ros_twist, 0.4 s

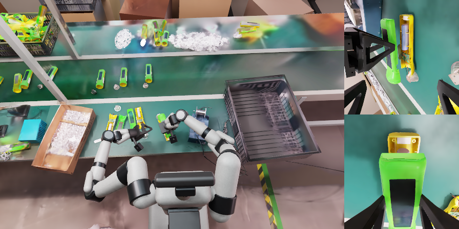R 443 67 76, 23 11 -97, -35 94 2, 40. L 399 187 125, 34 -73 -59, -11 60 -79, 86. Camera -135 36 1303, 48 0 -87, -2 -100 -1

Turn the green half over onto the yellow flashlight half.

right_twist: {linear: {x: 0.001, y: 0.000, z: -0.017}, angular: {x: -0.01, y: 0.00, z: 0.00}}
right_gripper: {position: 0.000}
left_twist: {linear: {x: -0.001, y: 0.004, z: -0.004}, angular: {x: 0.01, y: 0.00, z: 0.00}}
left_gripper: {position: 0.088}
